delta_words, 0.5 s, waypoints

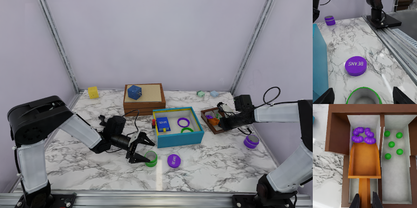R 359 602 547, -19 83 53, 95 2 31, 14. L -20 578 362, 94 27 -22, -24 5 -97, 77. Camera 658, 1 64 76, 100 -1 0

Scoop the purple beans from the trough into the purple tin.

R left 9 down 3 away 21 tipaway 3 close 14 L right 0 open 1
